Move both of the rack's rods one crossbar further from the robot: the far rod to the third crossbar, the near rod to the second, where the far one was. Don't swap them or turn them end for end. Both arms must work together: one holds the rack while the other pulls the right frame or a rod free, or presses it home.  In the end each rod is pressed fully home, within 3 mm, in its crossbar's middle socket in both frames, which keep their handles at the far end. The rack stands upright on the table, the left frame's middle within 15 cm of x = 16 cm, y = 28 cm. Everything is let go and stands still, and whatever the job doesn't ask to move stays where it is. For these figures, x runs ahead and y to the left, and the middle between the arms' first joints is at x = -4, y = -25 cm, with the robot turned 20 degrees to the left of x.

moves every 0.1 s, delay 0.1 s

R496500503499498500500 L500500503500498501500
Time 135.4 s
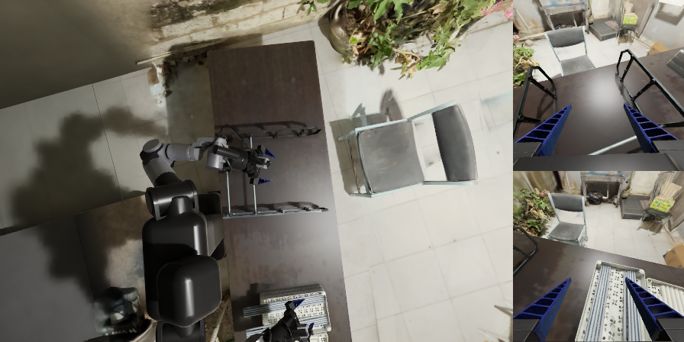C586 R554801120576558528536498407104e442773081 L517802272581556482479499402103e398778284

R493500507499496501500 L500500505499496502500
R485500513498491502486 L499499510499492503492
R479500518496487502487 L499499515499488504492
R475500521496486502480 L500498516499486505487
R473500523496485502486 L500498516499485506491
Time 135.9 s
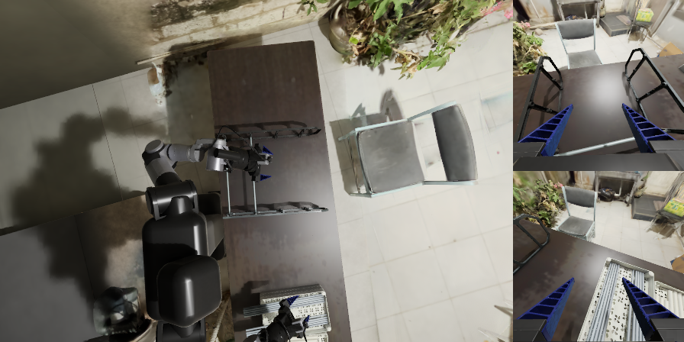C586 R547801127570561537550496413089e441770078 L516803277579561493494496400095e401779283

R483500514497490502493 L501498509499491503495
R483499513497490502486 L502498508499492503491
R476500520496486502487 L502500514498487506492
R483500514497491501493 L503498509499492503500
R482501515497490502486 L503498507499491503491
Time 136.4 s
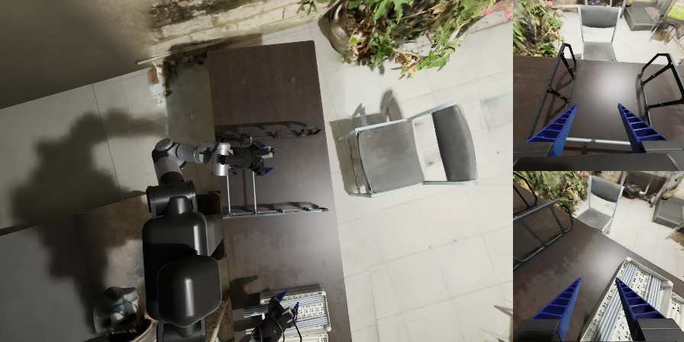C586 R536801137558566548568493427067e440765075 L516802284573568508516494401081e410782286

R475501521496486503486 L501501511499486506491
R482500515497490502492 L503498505499492504495
R482500516498490501489 L500499503499492504491
R476501521497486502490 L497501505499486505492
R482501516497490502495 L500499501499491503495e516490515
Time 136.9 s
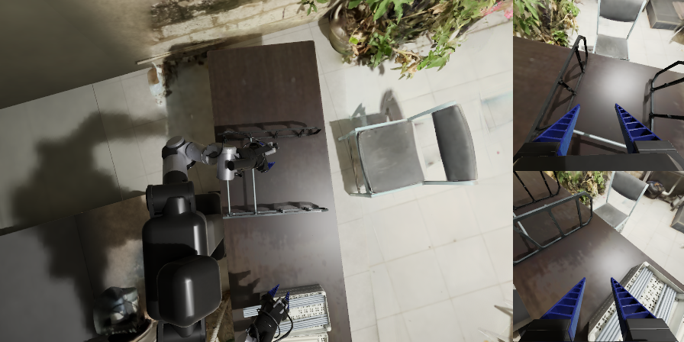C586 R526802146545571555581493442047e442761073 L515803288563575521537495407068e421783288

R483501515497490502500 L499499499499492504491e515484520
R475502521496486502500 L494501503499487506492
R482501516497489501500 L497500500499492504495
R482501516497489502500 L495500499499492504491e514476522
R476502520496486503500 L489501499499486506492e517448541
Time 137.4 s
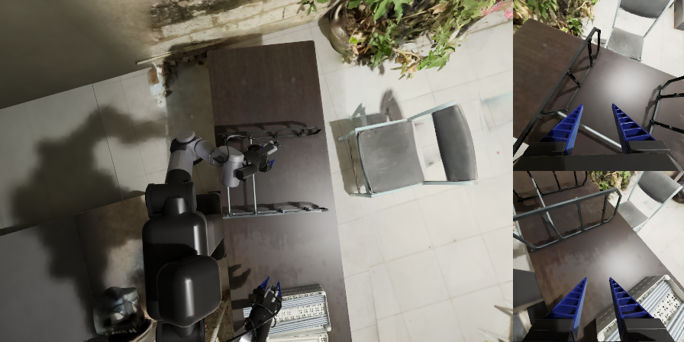C586 R516803154531575558591493460044e448759072 L513803289553580529554496416056e431778294

R482501516498489501500 L492500500501492504500
R482502516498489501500 L490501500500492504495
R475503520496486503500 L483503499498486506495e520451522
R481502515497490502500 L490500501501492505500e516459516
R482502516498490501500 L488500501501492504500
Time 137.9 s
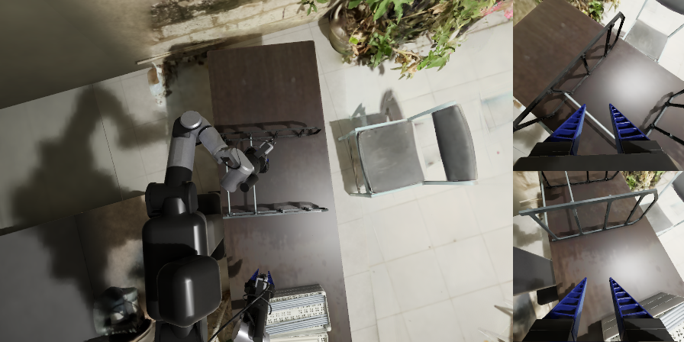C586 R505804163515580559598496481044e457758074 L507804288537585538571500430047e439756308

R476505520496486502500 L481502499498487505500
R482503516498489502500 L487501500499491504500e511473506
R484503515498490502500 L485501501500490505500e511475504
R479505518497488502500 L476503500499486506500
R482503516498490501500 L472503501499485506500
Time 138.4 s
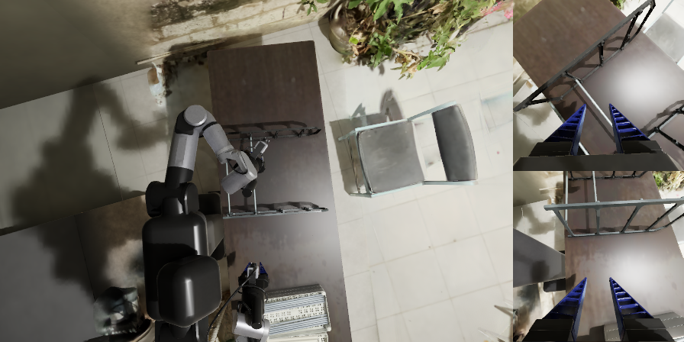C586 R495806172500583556600499501044e467761078 L497805288521588542584506446046e445743311

R488502510498493501500 L471504501499485507500e504480502
R495501505499497501500 L470505501499485507500e502483501
R499500502 L470506501499484507500
L469507500498484507500
L472507501498486506500e495488502
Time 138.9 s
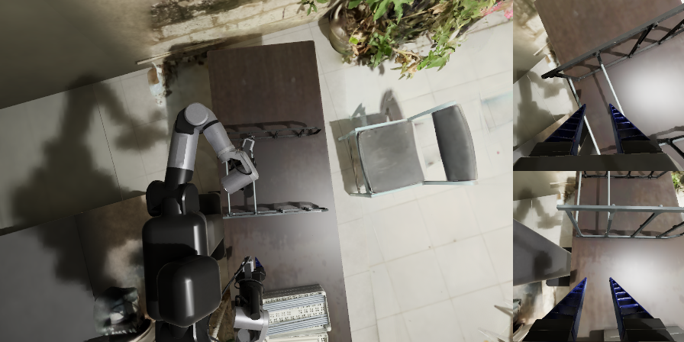C586 R491807175495584554600500509044e472763082 L481808288497591542595516472046e446737312

L482505502499491504500e498484501
L487505502500491504500
L487506502499489504500
L488507502499490504500e500490500
L492504502500494502500e502487500
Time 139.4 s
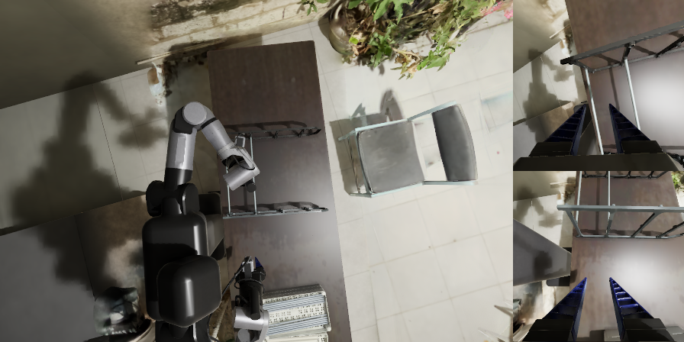C586 R491807175495584554600500509044e472763082 L471811289481591538597524491046e445733312

L495503502500495502500
L495504501499494502500
L496505501499494502500
L495504501499495502500
L495504501499495502500e503491499
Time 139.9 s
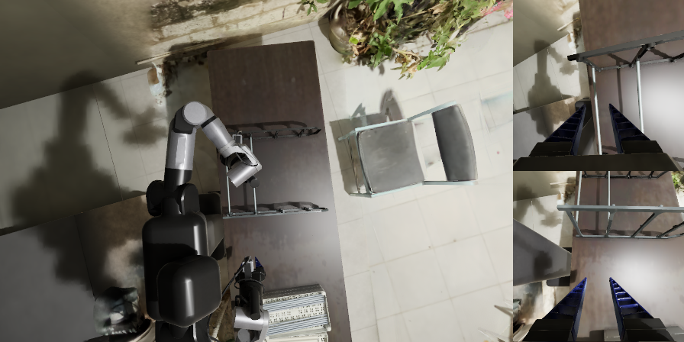C586 R491807175495584554600500509044e472763082 L468813290474590535596528500046e445730312

L497503501500497502500e504490499
L499501502500497501500
L498502501499496501500
L498502502500497501500
L499502500
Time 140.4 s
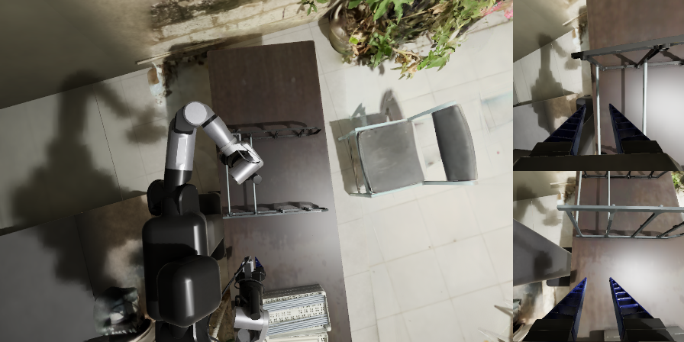C586 R491807175495584554600500509044e472763082 L467814290469589532595531506046e445728312

hold
hold
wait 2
L498505502
L496510503
L492521506500500500491
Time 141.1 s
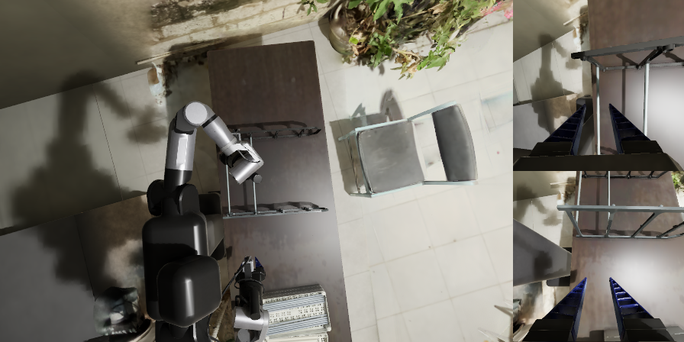C586 R491807175495584554600500509044e472763082 L466816291469589532595531507046e445728312

L490529509500500500491
L491519505500500501495
L492516504500500501494
L494519506499500500494
L491519506
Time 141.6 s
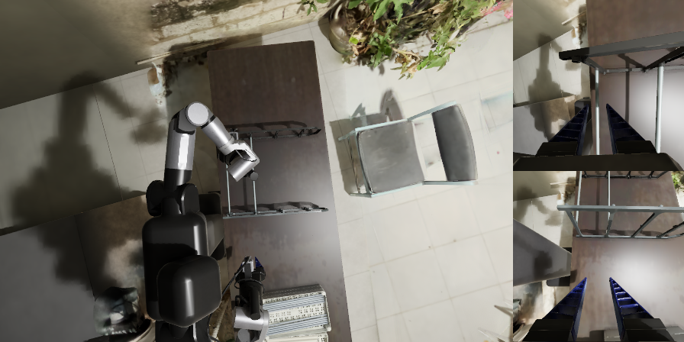C586 R491807175495584554600500509044e472763082 L463827295469589533595531507035e443731312

L496511504
L496509502500500500495
L497510503500500500495
L495510502
L497508502
